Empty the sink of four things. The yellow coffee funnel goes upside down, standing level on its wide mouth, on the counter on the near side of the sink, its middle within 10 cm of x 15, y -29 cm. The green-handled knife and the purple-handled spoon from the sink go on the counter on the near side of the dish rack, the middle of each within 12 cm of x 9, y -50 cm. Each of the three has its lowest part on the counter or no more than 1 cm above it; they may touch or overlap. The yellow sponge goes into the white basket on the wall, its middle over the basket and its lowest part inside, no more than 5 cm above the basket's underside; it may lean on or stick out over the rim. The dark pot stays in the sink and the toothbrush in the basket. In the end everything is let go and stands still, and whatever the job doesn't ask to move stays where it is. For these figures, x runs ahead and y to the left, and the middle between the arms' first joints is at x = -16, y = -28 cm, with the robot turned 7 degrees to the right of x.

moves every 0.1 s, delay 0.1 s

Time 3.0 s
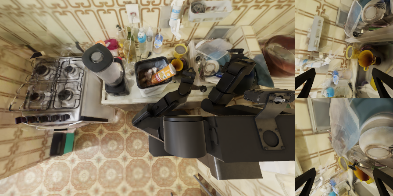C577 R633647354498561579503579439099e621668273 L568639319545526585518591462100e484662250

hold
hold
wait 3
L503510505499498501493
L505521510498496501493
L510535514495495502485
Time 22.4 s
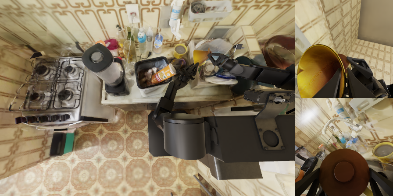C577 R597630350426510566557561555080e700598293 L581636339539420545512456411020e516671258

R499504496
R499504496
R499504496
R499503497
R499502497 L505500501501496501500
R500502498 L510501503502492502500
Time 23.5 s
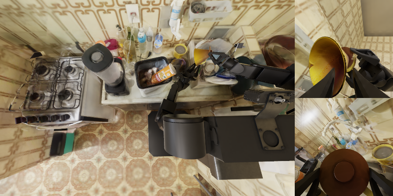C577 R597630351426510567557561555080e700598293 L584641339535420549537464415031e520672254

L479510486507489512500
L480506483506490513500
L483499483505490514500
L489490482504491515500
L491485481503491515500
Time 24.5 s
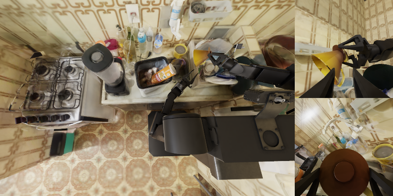C577 R596631349424512564557559557080e700598293 L579639325558443558571501430031e510672232

R489519483504490489490 L496463491505493517500
R486521483504488488490 L494463494505493517500
R484521483504488487490 L494463494505493516500
R484522484505489486490 L492464496507493517500
R483524484505489486490 L490463498508493516500
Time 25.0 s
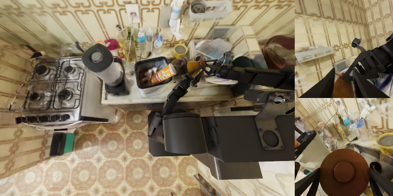C577 R591644339418527550557542571080e697598296 L579627322567464565574524437031e507672231

R488513491503493492490 L491472500507496510500
R487512491502494493490 L490476499507496509500
R486518490504493488490 L489481502505493515500
R484514489502493491490 L489478501507495511500
R482513487502493492490 L488475500508496509500
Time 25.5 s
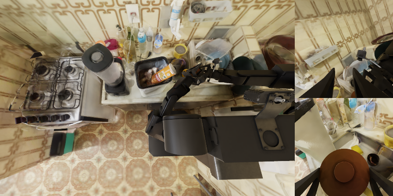C577 R585656332419542540554527580080e691600302 L577618322568476569571543445031e503671237

R483517489504493489490 L487483502506494513500
R482516488503493491490 L487482502507494511500
R481516487503494491490 L486480502508494511500
R482520489503495488490 L484484503507494513500e480490522
R480518486502494490490 L484482504508494511500
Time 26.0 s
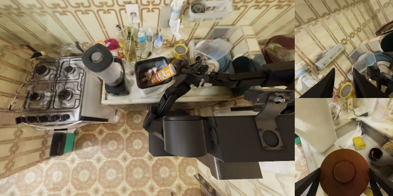C577 R578666326425555535550514585080e682603310 L573613323566485573565559453031e499669244

R479518486502495490490 L490487502506497506500
R482522488502497489490 L495492500503499502500
R478521485501495490490 L496495501
R485513491501497494490 L496495501
R495515499e495517497 L496494500
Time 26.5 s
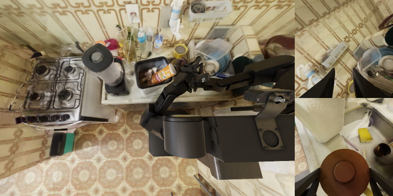C577 R569676319433568531545503589080e667608318 L570611324565487575562566458031e495667249

R499519502500501498490e501521492 L496494500
R502523501498503498490 L497495500
R500514506 L499498500
R498509507
R499511503
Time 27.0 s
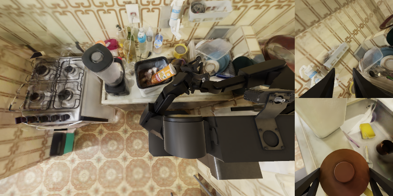C577 R569683318436570531545501589080e664614317 L569609324565486575562567459031e494667249

R497511500500500499490e500513494
R497510500e500513494
R497509502
R498506504
R497503505
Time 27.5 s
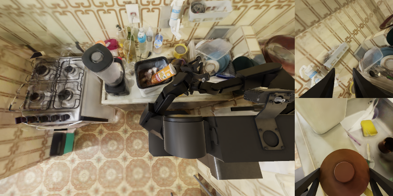C577 R569688317437571531544501590080e664618315 L569609324565486575562567459031e494667249

R497501503
R497501502501501500519
R497500502501501500519
R497501501500500501516
R497501500
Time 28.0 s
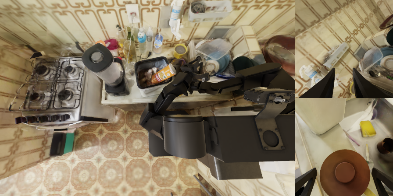C577 R568688318437571532544500590097e664618315 L569609324565486575562567459031e494667249

R499501503
R499500502
hold
hold
hold
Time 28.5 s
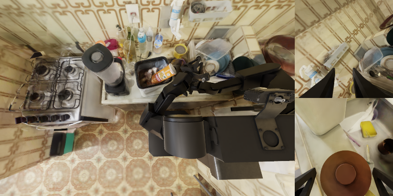C577 R568688318436570532544500590098e664618315 L569609324565486575562567459031e494667249

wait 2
R505492497
R510485495
R514469491
R519458494
R515463512501497499495
R509477526500495496495e513469504
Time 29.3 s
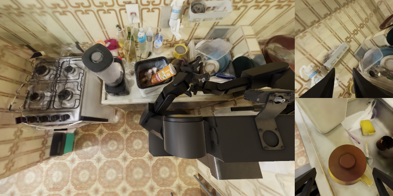C577 R573680314437572529543502590097e669614314 L569609324565486575562567459031e494667249

R511490543502495493488e506469507
R514495550502496492491
R516496549503498491500
R511501547503497491495
R507508542501494491495
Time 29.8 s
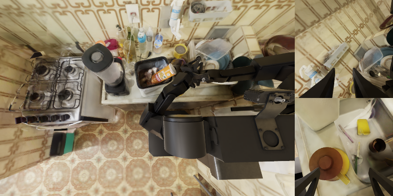C577 R576677328442579520533500594084e670601318 L569609324565486575562567459031e494667249

R505510546501494490500
R506516544502495489494
R506524540502494488494
R504529533501493488500
R502529533502495489489e469509509
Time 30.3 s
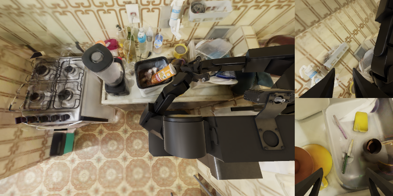C577 R575686343452587511519498598074e659598324 L569609324565486575562567459031e494667249

R502529532502496489489e470514507
R500532526500497491494
R496534520499497491500
R497534520500498490500
R501533517500498490500
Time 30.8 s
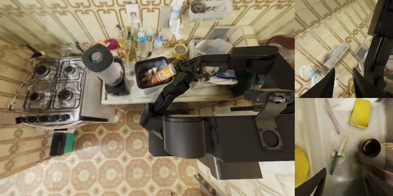C577 R572699354465594507508496600062e641604327 L569609324565486575562567459031e494667249

R505536511498498489500e469525496
R506538509498499487500e466529493
R502531507498502491500
R504528502499500490500
R511526500499499489500
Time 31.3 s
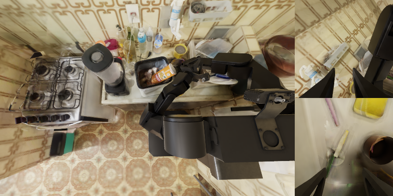C577 R570716356482598501504499600062e624615324 L569609324565486575562567459031e494667249

R515530496498499488500
R513523495498500491500e486519490
R511516498500500493500e494515492
R506510497499502497500
R509509498499500496500
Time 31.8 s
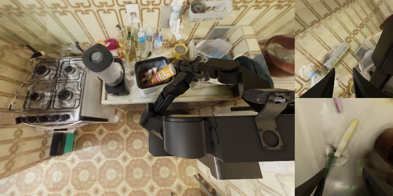C577 R575727354497600498502502600062e615622320 L569609324565486575562567459031e494667249

R505507495499499497500
R505507496500499496500
R507507496499499497500
R506507496499499497500
R508507497500499496500
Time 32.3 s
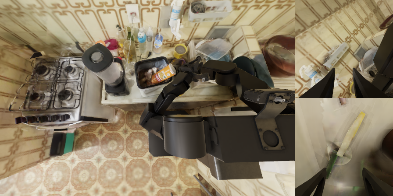C577 R576730352500600496502504600062e613625319 L569609324565486575562567459031e494667249

R507507497500499496500
R505505498
R504503499e503504498
R505501500e505503499
hold
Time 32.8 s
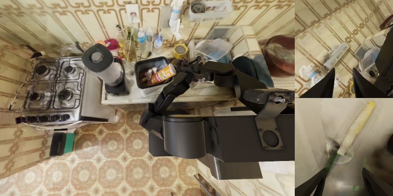C577 R578732351505600497500503600062e612626318 L569609324565486575562567459031e494667249

R502500500
R502499501
R503499501
R503499501
R503502500500499501500
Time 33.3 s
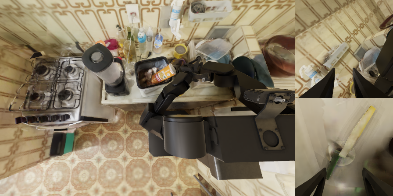C577 R577732350504600496501504600062e612627318 L569609324565486575562567459031e494667249

R503505499
R504506499500500501500
R505509496500500501500
R506510495500499501500
R507511494
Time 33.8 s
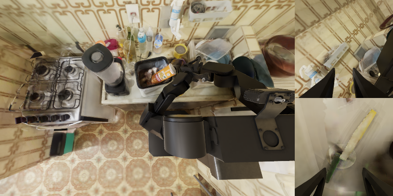C577 R576733350499600496500504600062e612627317 L569609324565486575562567459031e494667249

R508511496499500500500
R508510496
R507510498501500499500
R502509497
R503509497
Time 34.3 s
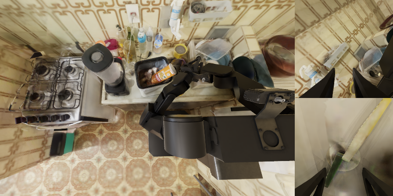C577 R579737349497600496500504600062e612629316 L569609324565486575562567459031e494667249

R500508497
R498507497e494506495
R499506498e494506495
R494505496499505503500
R496504498
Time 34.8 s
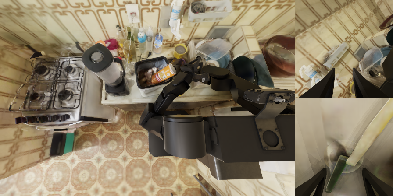C577 R581740348499600497498503600062e610632314 L569609324565486575562567459031e494667249

R495505498e485502495
R496506497e480503492
R498506497
R500500500500500500500
R500500500
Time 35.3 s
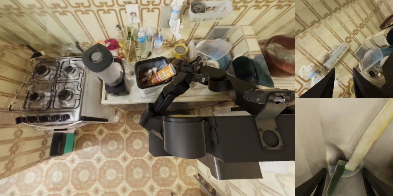C577 R579741349497600496500504600062e605632312 L569609324565486575562567459031e494667249

R498500499
hold
R501501500500499499460
R498501499500499499460
R498502499501500499460e499501499
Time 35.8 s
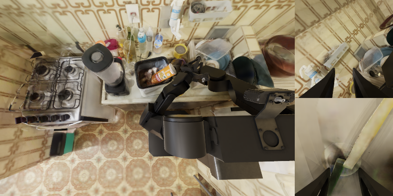C577 R579741349496600496501504600038e604632312 L569609324565486575562567459031e494667249

R499502497500499500472e504501501
R494501494498501503487
R502501498500498499487
R501501500500499500487
hold
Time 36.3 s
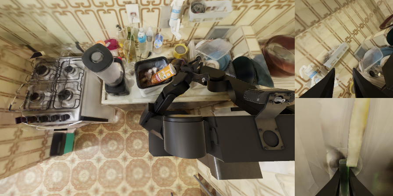C577 R578741349496600496500504600013e604633312 L569609324565486575562567459031e494667249

R504501502e502500500
R502501500e504500501
R498501498
R504501500
R505500502
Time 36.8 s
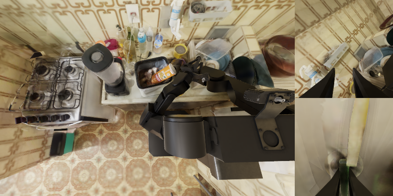C577 R577741348495600496500504600013e604633312 L569609324565486575562567459031e494667249

R504500501
R497489509502499501490
R489479516503497505490
R484471519504494508490
R479463526506493509490
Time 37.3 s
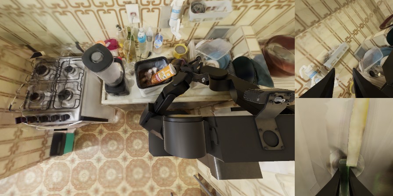C577 R577739348494600497497503600013e609631314 L569609324565486575562567459031e494667249

R479458519506493510490
R485458512505494509490
R487450504503494509490
R484441506503496509490
R481432503503496509490
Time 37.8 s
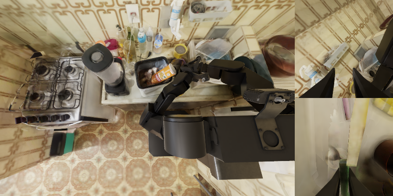C577 R572723352482598501488497599013e625622321 L569609324565486575562567459031e494667249

R485430501504497506490
R489431494504498505490
R491433491503498505490
R493434486503499504490
R496434487505501502490
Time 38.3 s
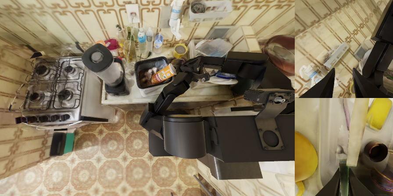C577 R570697347478598503488495599013e643610325 L569609324565486575562567459031e494667249

R499437479505501502490e529470501
R501440474506501501490e526472499
R507454471507500499490
R509468469506500500490
R511475471505501499490
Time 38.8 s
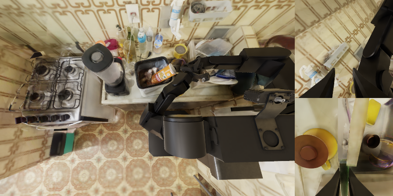C577 R574676335482598511494488599013e656602324 L569609324565486575562567459031e494667249

R515482471506501500490
R517488472507500500490
R521494468504501499490e518498493
R522502468504500499490e516500492
R525504472506498499490
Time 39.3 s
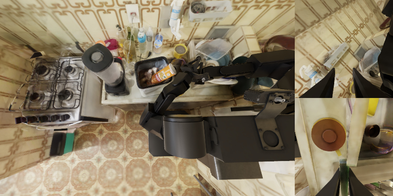C577 R583671322485596522499478598013e665602320 L569609324565486575562567459031e494667249

R527506475505500500490
R527511475503500499490
R526513478503500498490e516505489
R526513481504500498490e515505489
R527517484504499497490
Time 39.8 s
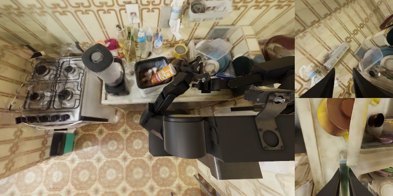C577 R597676312488594531498468595013e674605314 L569609324565486575562567459031e494667249

R527521486503501498490
R523519491502501498490
R523521496502501498490
R522524504505501498490e519516478
R520521504503502497490e517516479
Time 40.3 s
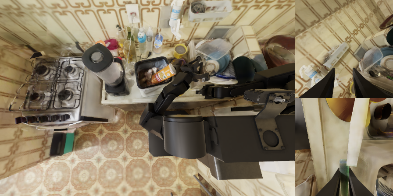C577 R608686306490593536495463593013e681610308 L569609324565486575562567459031e494667249

R515521509502504498490
R509517520505502500490
R510518522506502499490
R508513513504502498490e504510491
R505511510e504510491
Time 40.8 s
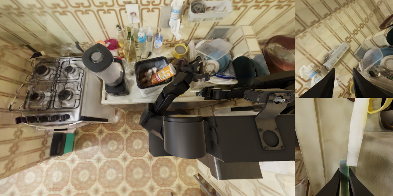C577 R614698308493592539496461592013e685616302 L569609324565486575562567459031e494667249

R502510511502502501490
R504509515503502500490
R503506514503502500490
R501505511
R501504511
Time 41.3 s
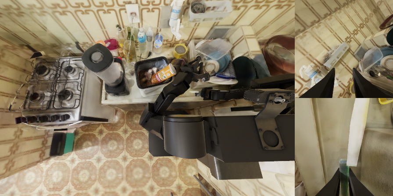C577 R616704308494592538497461592013e686619300 L569609324565486575562567459031e494667249

R500504511
R500502511
R499500510e501503497
R497498509e501503497
R498496511502501500514
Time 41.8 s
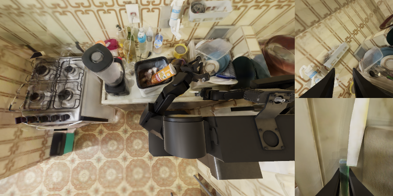C577 R617706309494592539497461592013e686620299 L569609324565486575562567459031e494667249

R498494513502500500514
R499494515503501501512
R499494514503501501500
R499494514503501500500
R498494514503501500500
